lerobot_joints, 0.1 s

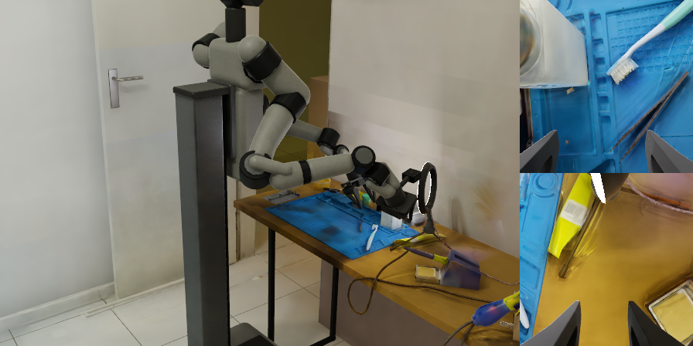R joints 50 25 56 -137 8 50 -53, 291 -452 145, 59 4 -80, 7 -100 0, 30. L joints -19 -1 -66 -74 -26 34 -39, 418 -202 75, 9 -49 -87, -97 16 -20, 56. Torso joints 720. Base. Camera -985 -1381 837, 59 73 -34, 78 -62 0
{"right_j1.pos": 50.3, "right_j2.pos": 25.4, "right_j3.pos": 56.3, "right_j4.pos": -137.0, "right_j5.pos": 7.7, "right_j6.pos": 50.4, "right_j7.pos": -52.7, "right_grip.pos": 33, "left_j1.pos": -18.8, "left_j2.pos": -1.0, "left_j3.pos": -65.7, "left_j4.pos": -74.3, "left_j5.pos": -26.3, "left_j6.pos": 33.7, "left_j7.pos": -38.5, "left_grip.pos": 62, "t1.pos": 720.0, "forward.pos": 0.0, "left.pos": 0.0, "turn_left.pos": 0.0}

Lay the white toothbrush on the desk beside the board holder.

{"right_j1.pos": 50.3, "right_j2.pos": 25.4, "right_j3.pos": 56.3, "right_j4.pos": -137.0, "right_j5.pos": 7.7, "right_j6.pos": 50.4, "right_j7.pos": -52.7, "right_grip.pos": 34, "left_j1.pos": -20.5, "left_j2.pos": -4.2, "left_j3.pos": -69.2, "left_j4.pos": -69.9, "left_j5.pos": -29.4, "left_j6.pos": 30.1, "left_j7.pos": -41.5, "left_grip.pos": 54, "t1.pos": 720.0, "forward.pos": 0.0, "left.pos": 0.0, "turn_left.pos": 0.0}
